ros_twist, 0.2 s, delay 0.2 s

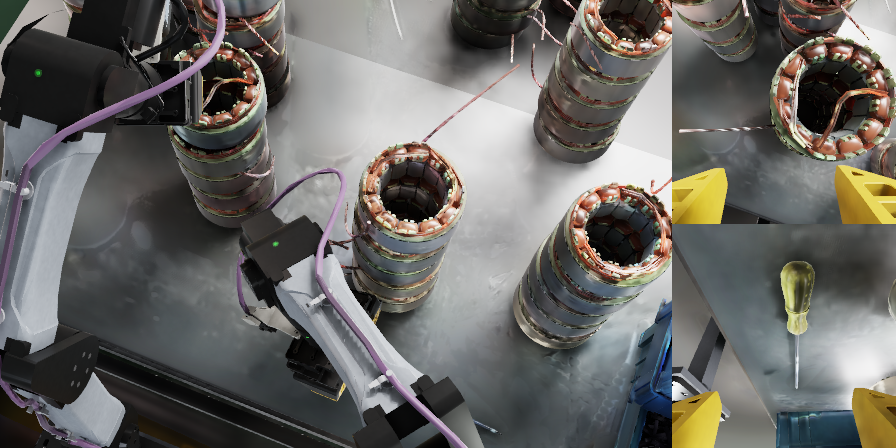R 211 -7 117, -3 -35 -94, 100 -7 0, 69. L 343 271 353, 46 17 -87, 35 -94 0, 56. Camera -14 -78 1100, 36 14 -92, 37 -93 0

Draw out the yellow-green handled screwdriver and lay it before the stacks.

right_twist: {linear: {x: 0.004, y: 0.003, z: -0.008}, angular: {x: -0.02, y: 0.00, z: 0.02}}
right_gripper: {position: 0.069}
left_twist: {linear: {x: -0.006, y: 0.002, z: -0.003}, angular: {x: 0.00, y: 0.02, z: 0.02}}
left_gripper: {position: 0.056}
